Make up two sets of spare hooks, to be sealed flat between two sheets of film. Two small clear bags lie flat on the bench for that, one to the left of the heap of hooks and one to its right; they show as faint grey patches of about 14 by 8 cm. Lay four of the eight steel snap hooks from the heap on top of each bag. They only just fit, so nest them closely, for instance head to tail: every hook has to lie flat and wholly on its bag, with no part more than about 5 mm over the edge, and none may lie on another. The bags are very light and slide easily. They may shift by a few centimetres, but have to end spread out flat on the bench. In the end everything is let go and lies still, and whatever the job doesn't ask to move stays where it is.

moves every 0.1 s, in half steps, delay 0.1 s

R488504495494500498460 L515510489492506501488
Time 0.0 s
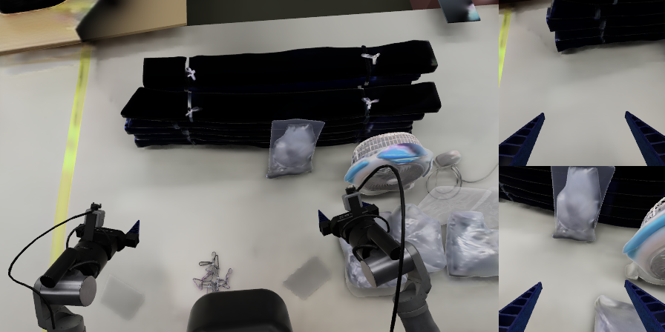C564 R559779354471559576594502535104e598750243 L405776343516555582598498482104e401765231

R477510488490500497460 L532522480484512503487
R461510485486498495460 L546526474479516506480
R457514481483500493460 L553530468475518508486
R465506487490498495463 L538522477483514507493
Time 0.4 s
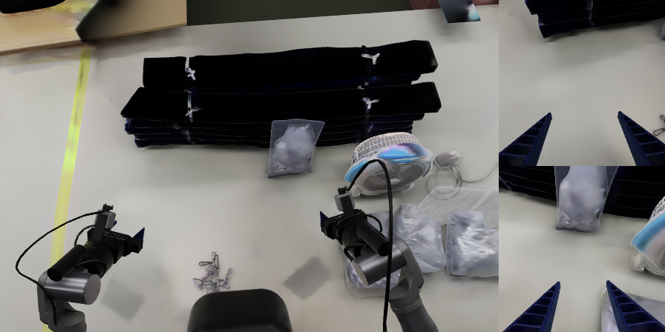C564 R554782351473566570594502534051e597750247 L412782338521566572596498474083e399764232

R465508487490498495478 L538522479483514507487
R461516483484500495493 L547530470477518508487
R465508487488498497500 L538520479483514507493
R467508487488498495500 L538522477483514509486
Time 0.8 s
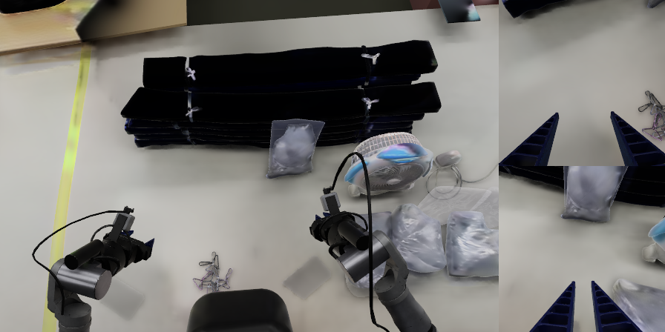C564 R547784348476573564594502534022e595751255 L420787333525577559593498464067e396762237

R461514483484500495500 L547532470479518510487
R465508487488498497500 L540522477483514509493e478480524
R467510487488500495500 L536524477483514511486e474474530
R461516481485500493500 L545532469479520512487
